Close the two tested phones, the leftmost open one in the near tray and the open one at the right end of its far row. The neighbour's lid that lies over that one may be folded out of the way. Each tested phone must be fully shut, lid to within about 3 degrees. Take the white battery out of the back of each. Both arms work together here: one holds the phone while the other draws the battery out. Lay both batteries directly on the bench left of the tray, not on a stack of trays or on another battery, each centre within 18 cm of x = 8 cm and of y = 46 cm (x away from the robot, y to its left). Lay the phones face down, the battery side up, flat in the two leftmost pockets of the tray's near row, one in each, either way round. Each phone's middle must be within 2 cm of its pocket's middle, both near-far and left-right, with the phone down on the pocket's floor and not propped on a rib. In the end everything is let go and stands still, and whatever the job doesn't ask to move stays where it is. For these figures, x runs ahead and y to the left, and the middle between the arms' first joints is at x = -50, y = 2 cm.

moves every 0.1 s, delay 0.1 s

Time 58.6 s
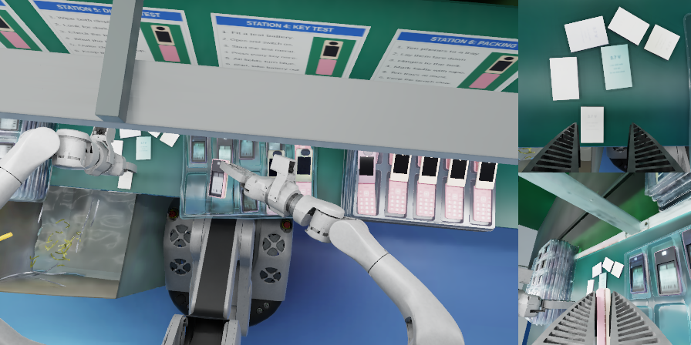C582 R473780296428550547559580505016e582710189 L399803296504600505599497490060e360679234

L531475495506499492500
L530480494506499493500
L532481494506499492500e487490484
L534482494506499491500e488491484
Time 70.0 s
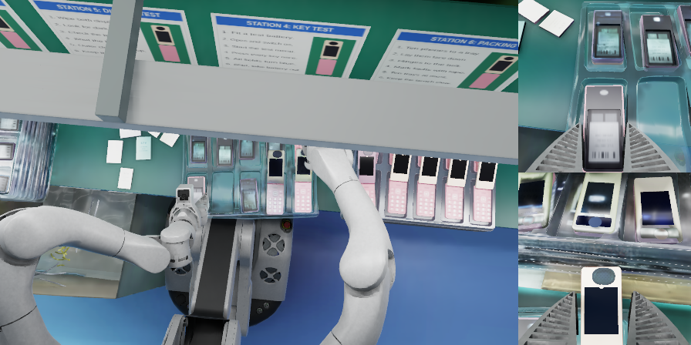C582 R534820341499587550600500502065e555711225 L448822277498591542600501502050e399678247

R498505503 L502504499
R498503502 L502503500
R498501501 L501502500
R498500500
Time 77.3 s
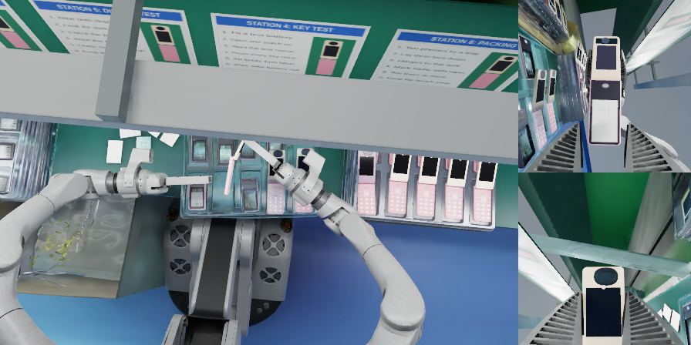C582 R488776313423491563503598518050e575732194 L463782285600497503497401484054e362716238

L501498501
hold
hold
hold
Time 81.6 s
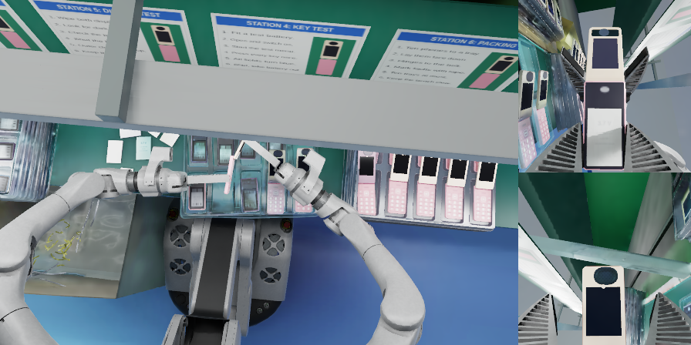C582 R488775313423490563503598518119e575732193 L477781286600496503497402483051e364720238

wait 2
R510500491499500499500
R520500483
R513491489498498491500 L498501500501498508490
R498481497496497484500 L496502499502497515490
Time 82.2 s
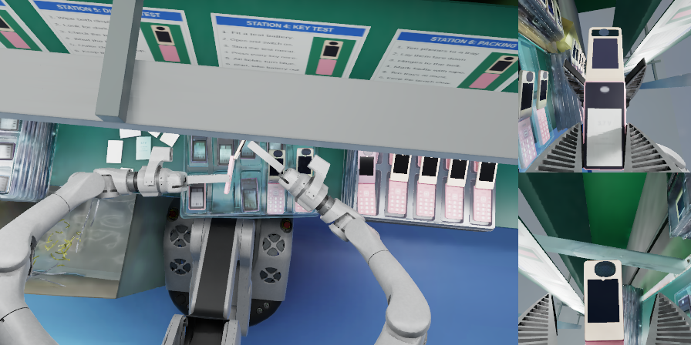C582 R492777308422497562508599515119e578728190 L478783285600501504502402483051e361717237

R490469504497496483500 L492496500504496517490
R488468505497496483500 L492496500504496518490
R486469507497496483500 L493496500503496518490
R485467507497495483500 L493495500503496517490
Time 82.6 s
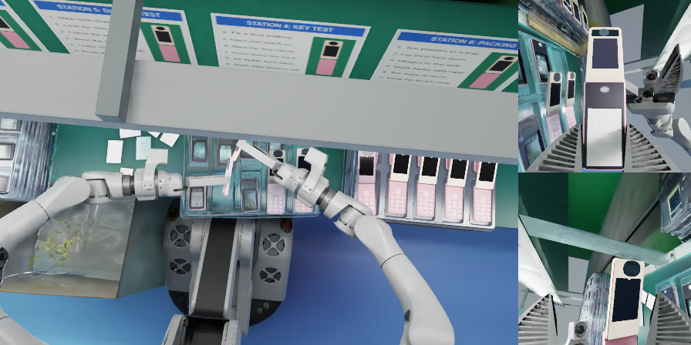C582 R487769309420522557532594509119e581718188 L475784285596527510528406480051e351706230

R484469506497495483500 L493496499503496517490e482481481
R482469506497495483500 L494497499503496518490
R474477507497495485500 L494498498503497518490
R467486509497495486500 L495497499504497518490
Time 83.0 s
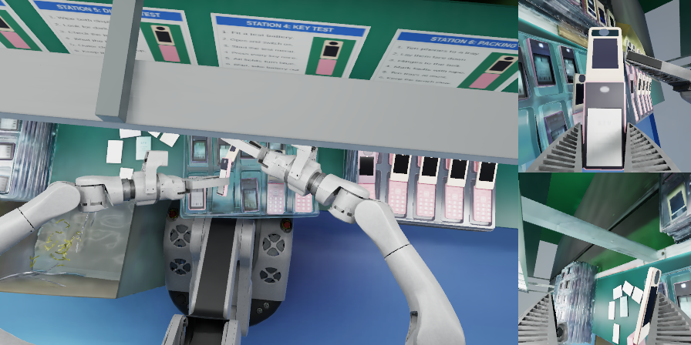C582 R480761311425544549553585505119e580710194 L472785284585551516553418479051e345698225

R466502510499497491500 L496495500504497517490
R468511510501499497500 L496495499503497516490
R480513507 L498495500503498510490
R492520500 L499495500503498511490
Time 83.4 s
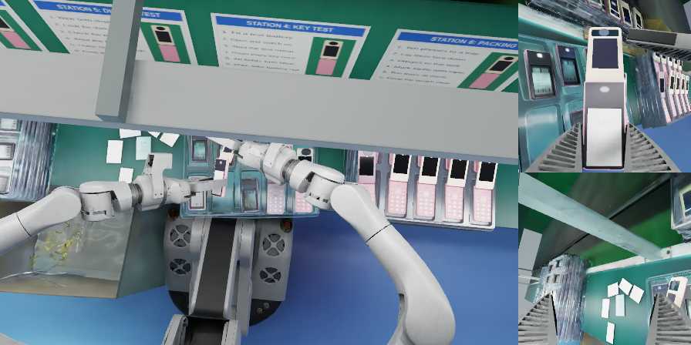C582 R469763314427550547559581506119e576707203 L470784284572566521569431479051e345692224

R501527497 L496499500503497516490
R508529492 L500496499502499510490
R513526490 L504495500501501503490
R514522486e507514484 L502498501
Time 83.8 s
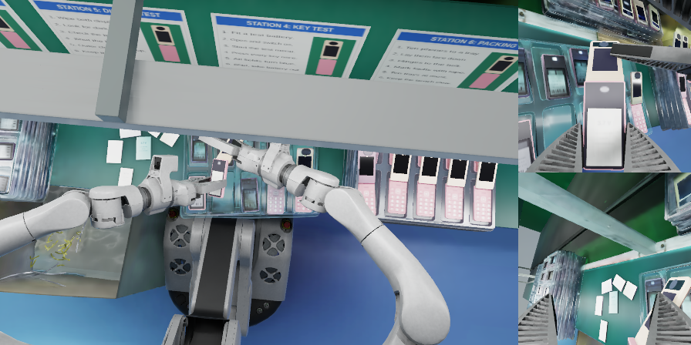C582 R470773311427550547559580507119e577710202 L469784284561575525579443480051e347689226

R511520483e507513482 Le499503499
R507514489
R504508489 L499502498
R502504486
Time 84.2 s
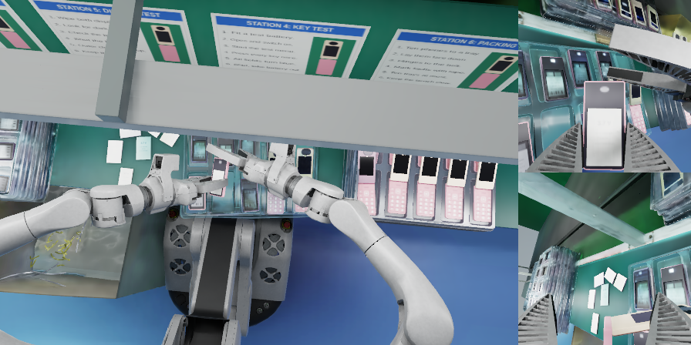C582 R473779306427550547559581506119e579714197 L470784284561575525579443479051e347689226

R502506485
R502504492
R503503494
R503502493
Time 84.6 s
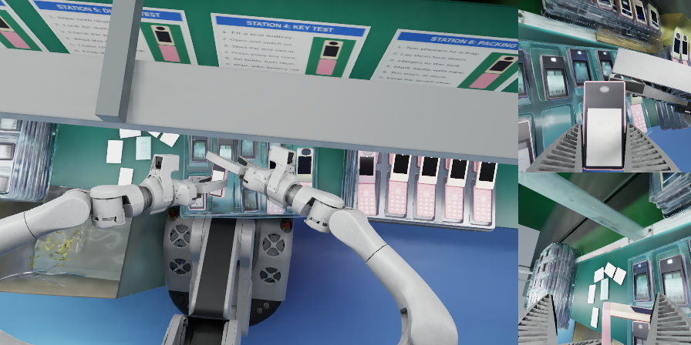C582 R472780301427549547559581506119e580714192 L470784284561576525579443479051e347689226

R503502492
R503502494
R503501496
R503501496
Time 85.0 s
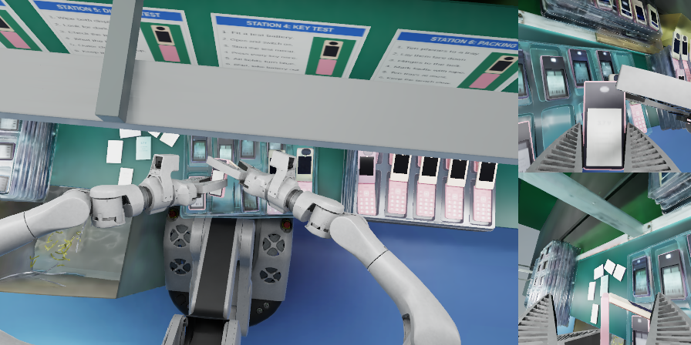C582 R473780298427550547559581506119e581715190 L470784284561576525579443479051e347689226

R502501496
R502501496
R502501498
R502501500
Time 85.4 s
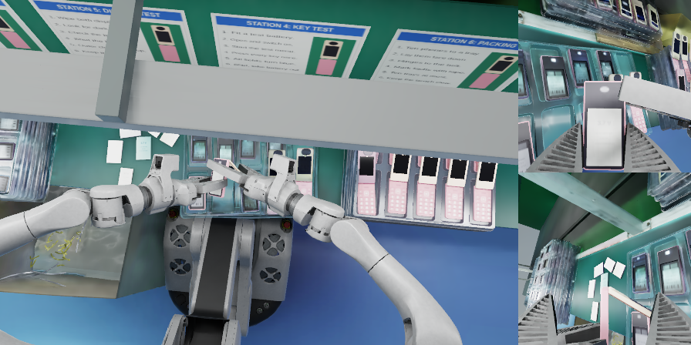C582 R473780295427550547559581506119e582715188 L470784284561576525579443479051e347689226

R502501501
R502501501
R502500502
hold
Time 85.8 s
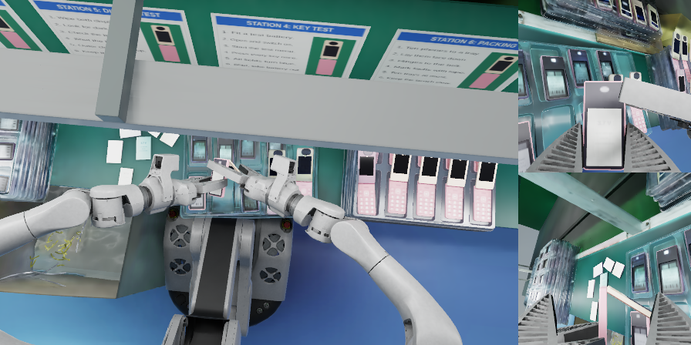C582 R473780296427550547559581506119e582715188 L470784284561575525579443479051e347689226

hold
R500500501500500500460
R500500500500500500460
R500500500500500500460
R499499500500500500460
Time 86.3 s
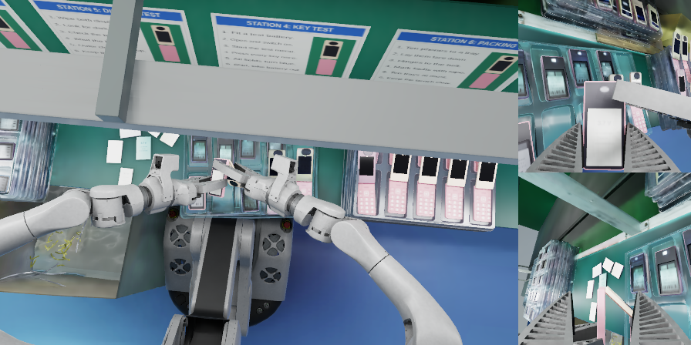C582 R474781296427550547559580506071e582715188 L469784284561576525580443479051e347689226

R499499500500500500460
R499498500500500500460
R499498500500500500473
R500499500500500500484
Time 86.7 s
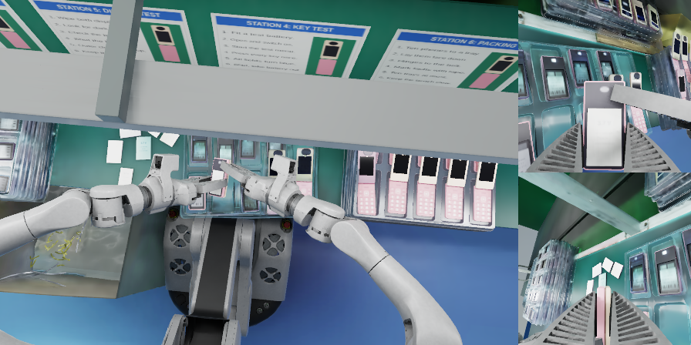C582 R474781296428550547559580506016e582715188 L469784284561576525580443479051e347689226

R500499500500500500485
R500499500500500500485
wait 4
L500501500500500500514
L500501500500500500510
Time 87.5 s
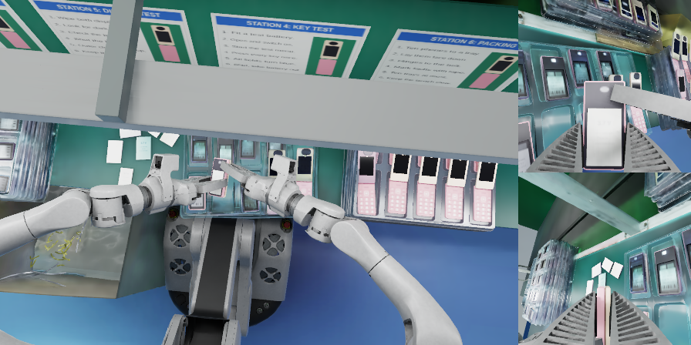C582 R474781296428550547560580506016e582715188 L470784284561575525579443479052e347689226

L500500500500500500507
hold
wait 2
L496494500502499499500
L492488500503499499500
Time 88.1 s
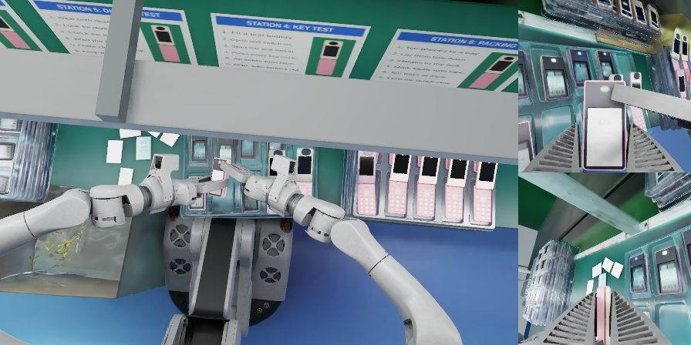C582 R474781296428550547559580506016e582715188 L469783284561575526579443479059e347689225

L489485503499501500500
L489484507496504501500
L493489506497503501500
L499495502
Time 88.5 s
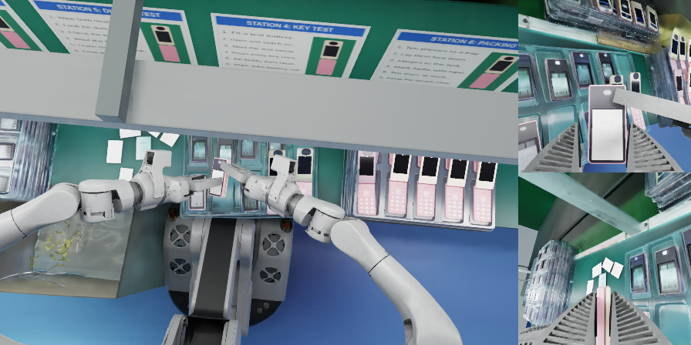C582 R474781296428550547559580506016e582715188 L465779285561576522579443479059e346687224

L501498499
hold
hold
L501499500497502501460
L501500500494504502460
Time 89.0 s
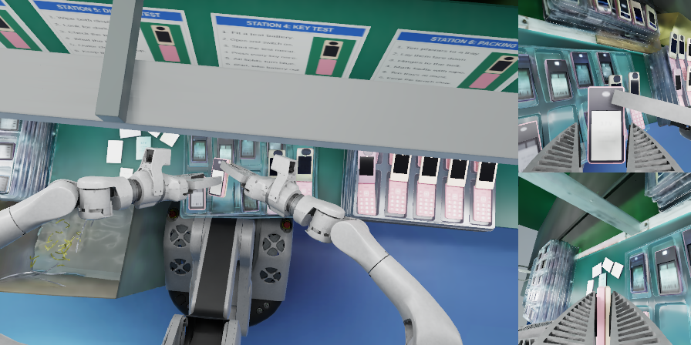C582 R474781296428550547559580506016e582715188 L465778285561577520579443479041e347686225

L499499508496503502460
L498498515499501501485
L502498522
L506499525
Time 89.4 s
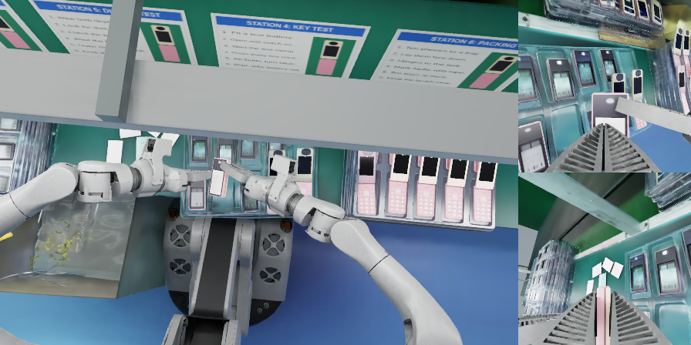C582 R474781296428550547559580506016e582715188 L465778291560579516580444479000e352684229

L505500516
L506505507
L508508504
L507508503
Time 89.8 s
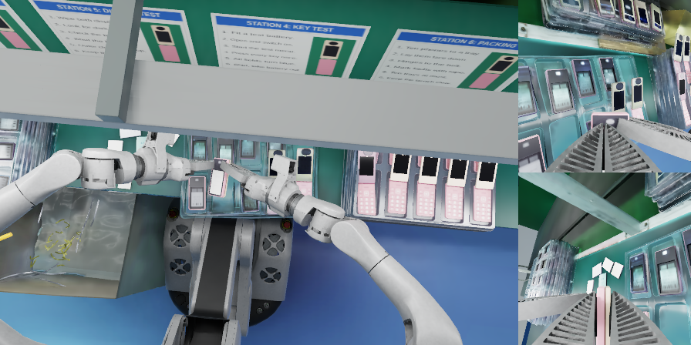C582 R474781296428550547559580506016e582715188 L467779295560579515580443479000e356684233

L505506502
L504505501
L503505501
L502504501
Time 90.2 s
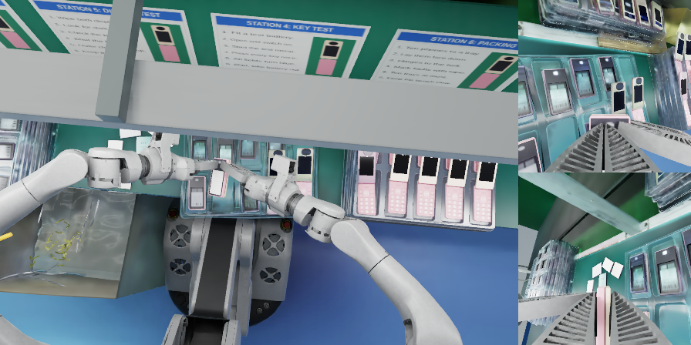C582 R474781296428550547560580506016e582715188 L469781295560578515580443479000e357685234

L501503501
L500502497
L500502494
L500502492e494507497
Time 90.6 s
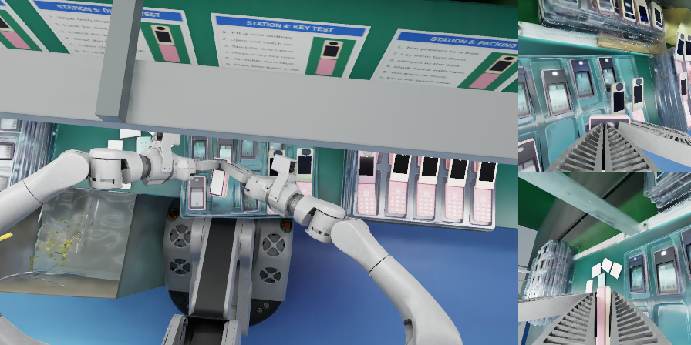C582 R474781296428551547560580506016e582715188 L469781295560578516580443479000e357686234

L500502491e495507497
L499505491
L498504492
L499503492
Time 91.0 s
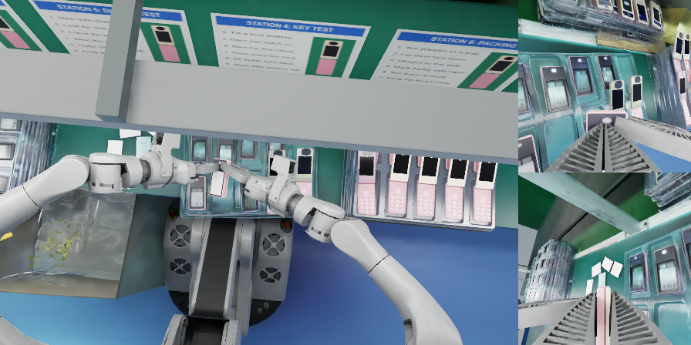C582 R474781295428551547560580506016e582715188 L469781293560578516579443479000e355687233

L499503492
R500500502 L499503492
R501500502 L500503493
R502499503 L500503494
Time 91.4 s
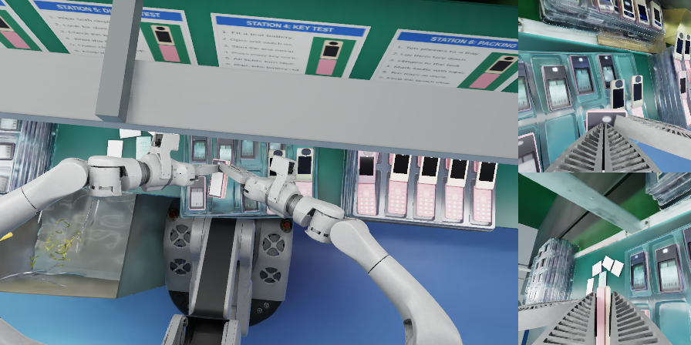C582 R473781295427551546559580506016e582715188 L469781292560578517580443479000e354687232

R502499503 L501503494
R502500503 L501503494
R502500503 L501503494
R502499503 L501503494
R502499503 L501503494
R502500503 L501503494
R502500503 L501503494
R502499503 L501503494
R502499503 L501503493
R502500503 L501503492
R502500503 L500502492
R502499503 L499500492
R502500503 L498499493
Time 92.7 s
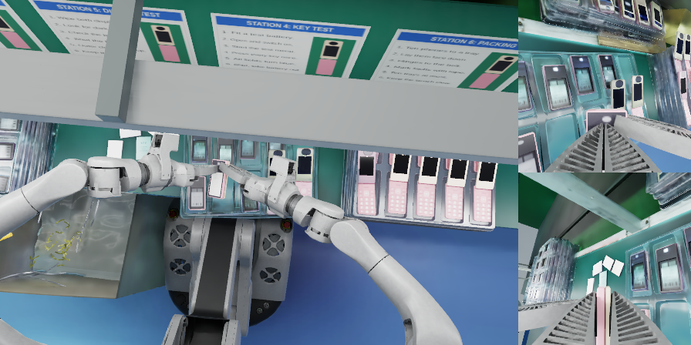C582 R473781295427550546559580506016e582715188 L468781292560578517580443479000e353687231

R503500504 L498499493
R504500504 L498498493
R504501504 L498498493
R504502504 L499499494
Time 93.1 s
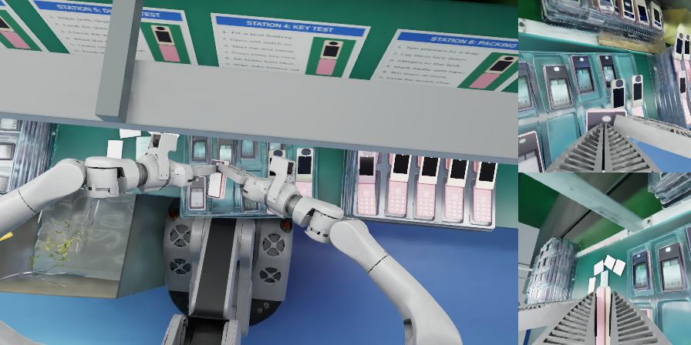C582 R473780295427550547559581506016e582715188 L468780290560578516580443479000e353687231

R503502502
R502501501
hold
hold
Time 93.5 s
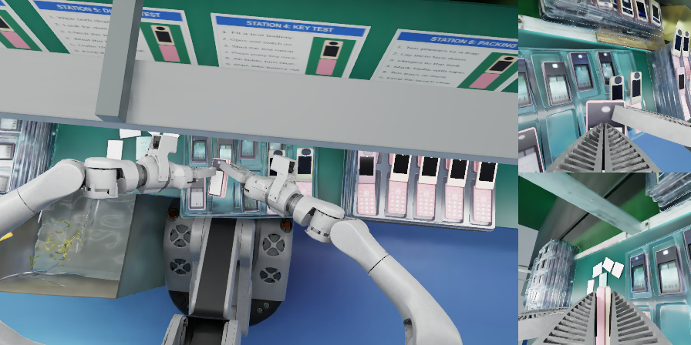C582 R473781296427550547559580506016e582715188 L467780290560578516579443479000e353686231

L499500506
L499499513
L503500514
L505502512
L506503506
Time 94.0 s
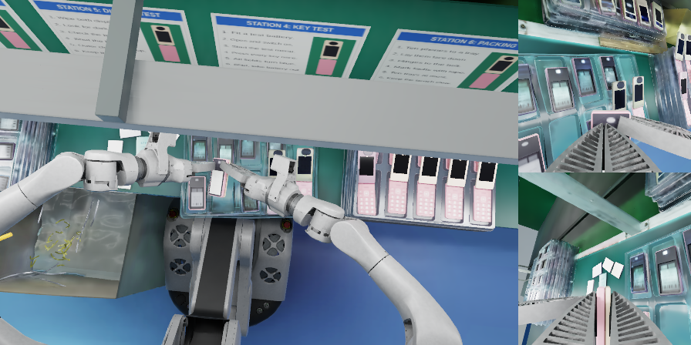C582 R473781296428550547559580506016e582715188 L467780295560579516580443479000e355686233

L506505502
L505504500
L504504502
L503503502
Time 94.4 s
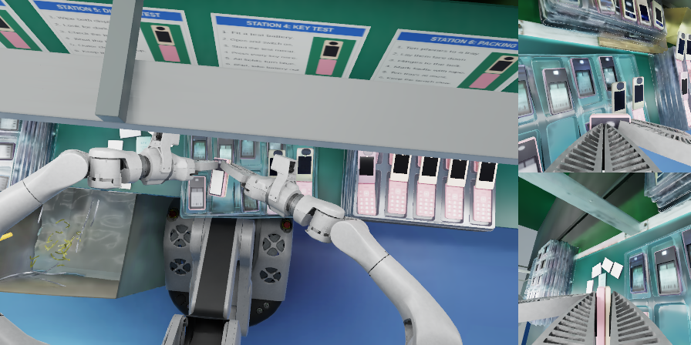C582 R474781296428551547560580505016e582715188 L469781295560579515580443479000e357687234

L502502501
R498499499 L501501497
R498499499 L501502494
R498499499 L501502492
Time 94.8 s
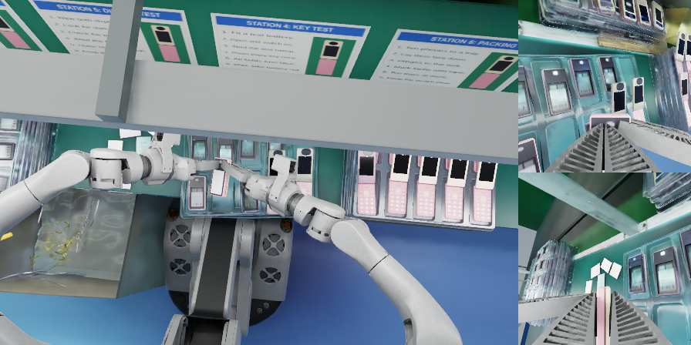C582 R474781296428551547560580505016e582715188 L469782295560578516580443479000e356687234

R498498500 L501502492
L501502491
L501502491
L501502491
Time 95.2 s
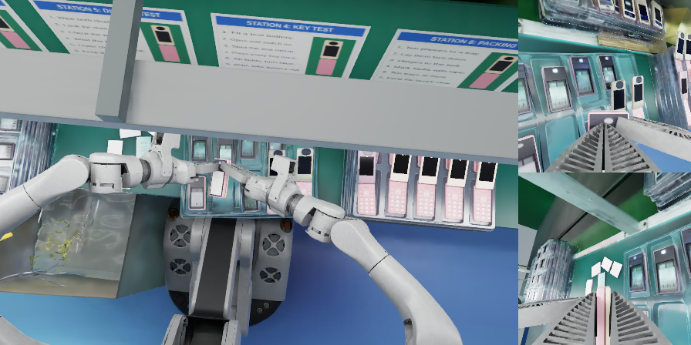C582 R474781295428551547560580505016e582715188 L469781293560578516580443479000e355687233

L501502491
L501502492
R501499502 L501502493
R501499503 L502502493
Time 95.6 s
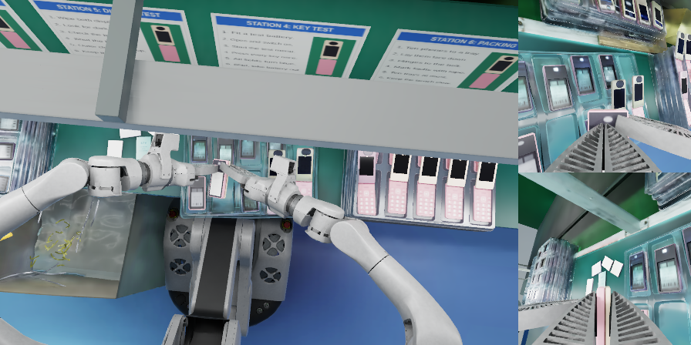C582 R473781295427551546560580506016e582715188 L468781293560578517580444479000e354687232

R501499503 L502502494
R501499503 L502502494
R501499503 L502502494
R501499503 L502502494
R501499503 L502502494
R501499503 L502502494
R501499503 L502502494
R501499503 L502502494
R501499503 L502503492
R501499503 L502503490
R502499503 L501501491
R502499503 L501500491
R502499504 L500499492
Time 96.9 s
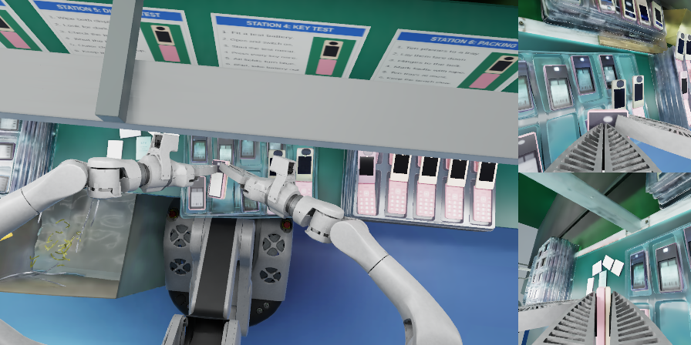C582 R473781295427550546559580506016e582715188 L468781292560578518580444479000e353687231

R503500504 L500498492
R503500504 L500498492
R504501504 L500498492
R504501504 L501499492
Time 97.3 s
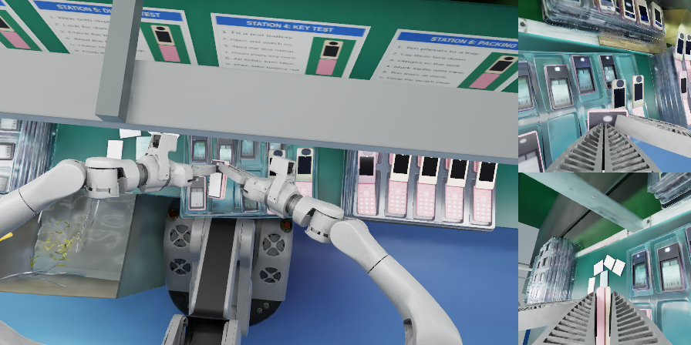C582 R472780294427550546559581506016e582715188 L467780292560578517580444479000e353687231

R504501504 L502500493
R504501504 L502501493
R504501504 L502501493
R504501504 L502501493
R504501504 L502501493
R504501504 L502501493
R504501504 L502501493
R504501504 L503500497
R504501504 L503500501
R504501504 L503500504
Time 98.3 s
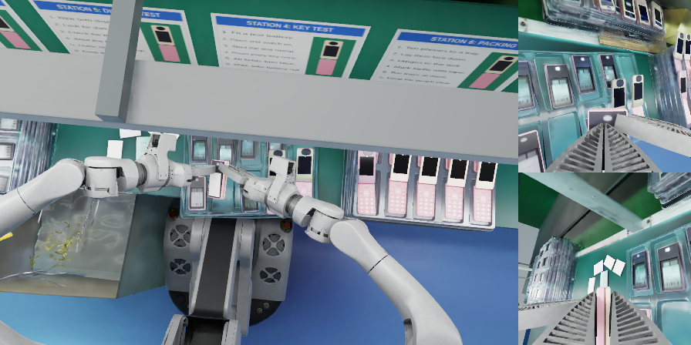C582 R472780295427550546559581506016e582715188 L467780292560578517580444479000e353686231

R504501504 L503499506
R503501502 L500497502
L498494498
L498493496
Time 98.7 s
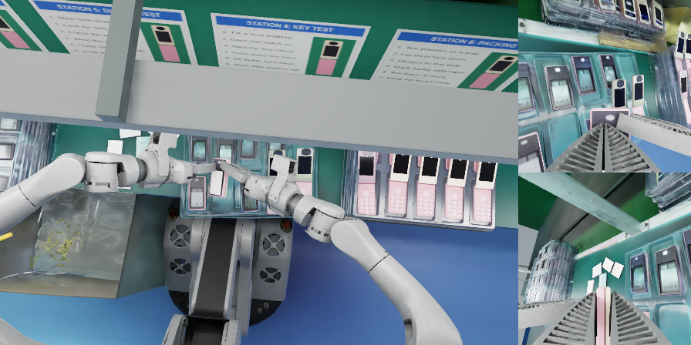C582 R474781296428550547559580506016e582715188 L467779293560579515580443479000e354686232

L498495496
L499496496
L500497497
L501498499
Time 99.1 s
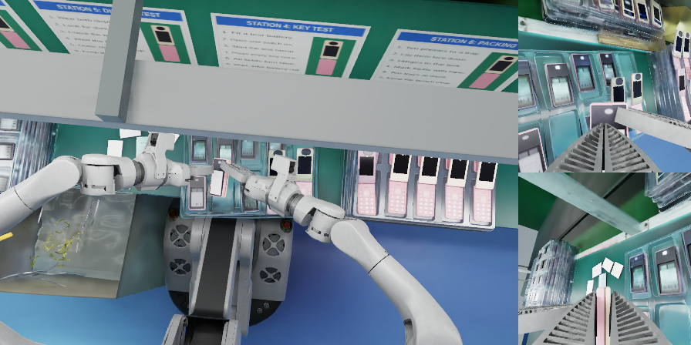C582 R474781296428550547559580506016e582715188 L466778291560579515580443479000e353686231

hold
L501498502
L501498502
L500499501
hold
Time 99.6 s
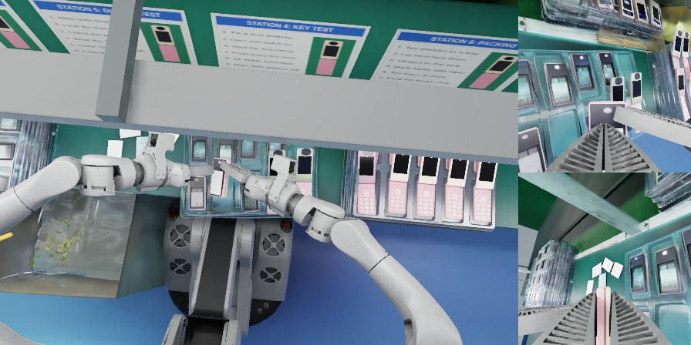C582 R474781296428550547559580506016e582715188 L466778291560578515580443479000e353685231

hold
L501499496498502501540
L501499492496504501540
L501500491495504501532
L500500492496503501510
L500501493497503502500
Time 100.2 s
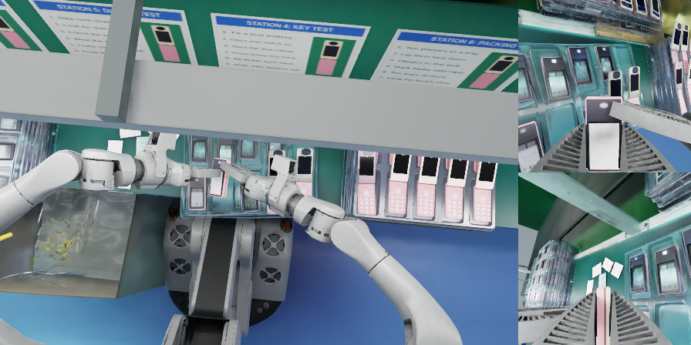C582 R474781296428550547559580506016e582715188 L467777289560580509579443479042e355685232

L500503496
L501504498
L501505498
L502507498
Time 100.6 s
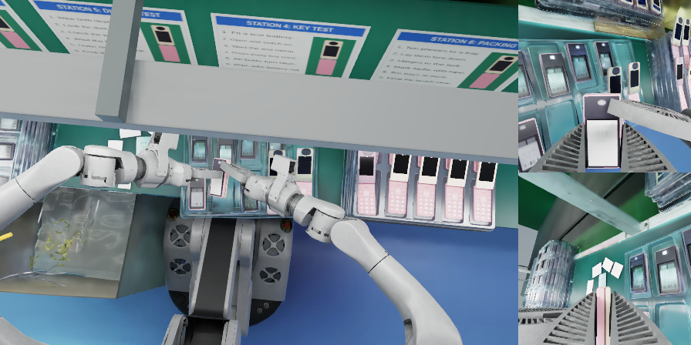C582 R474781296428550547559580506016e582715188 L467777288559580507580443478042e357684234

L501507498
L500505499
L499503499
L499503499
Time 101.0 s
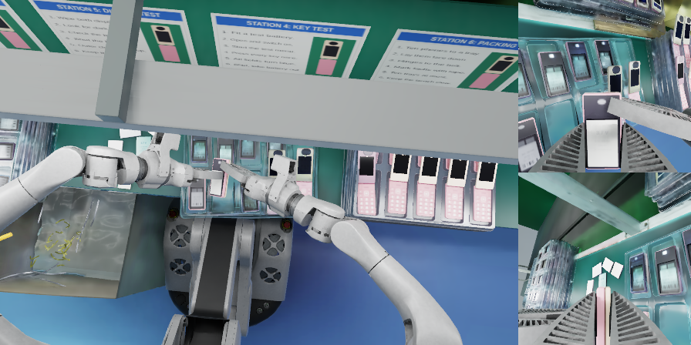C582 R474781296428550547559580506016e582715188 L468778288559581507580444478042e357684234

L499503499
L499503499
L500502499
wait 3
L501502500500499500500
L501504500500498499500
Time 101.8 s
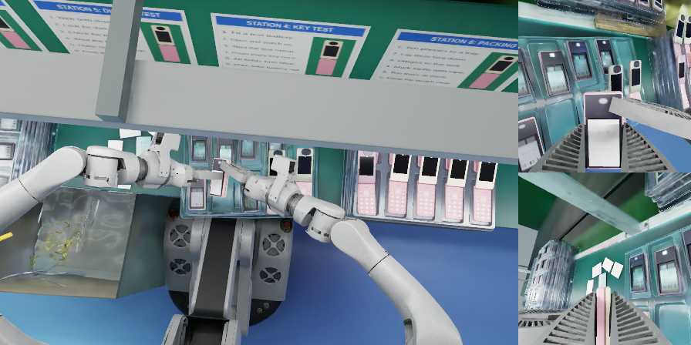C582 R474781296428550547559580506016e582715188 L468779288559581507580444478042e357685234

L501504499
L500503500
L500501500
hold
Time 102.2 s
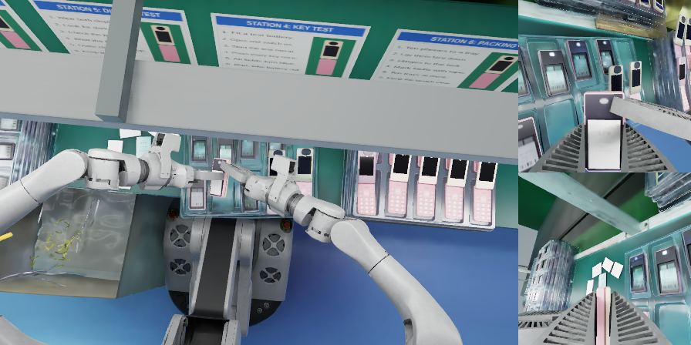C582 R474781296428550547559580506016e582715188 L468780287559580507580443479042e357685234

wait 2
L501501500
L502502500
L502503500
L502503499
L501502500
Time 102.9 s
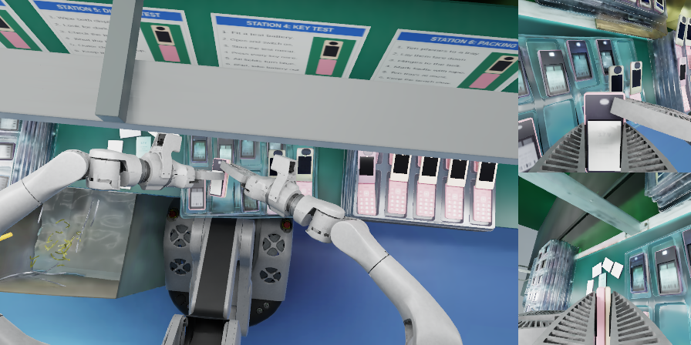C582 R474781296428550547559580506016e582715188 L469781288559580508580443480042e357686234

hold
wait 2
L501500499500500500495
L501500499500500500495
L500500500500500501491
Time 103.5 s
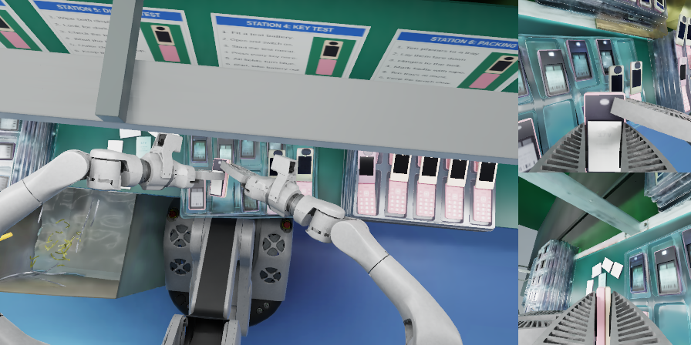C582 R474781296428550547560580506016e582715188 L469781288559580508579443480039e357686234

L500500500500500501491
L500500500500500500495
L499500499500500500495
L499500499500500500495
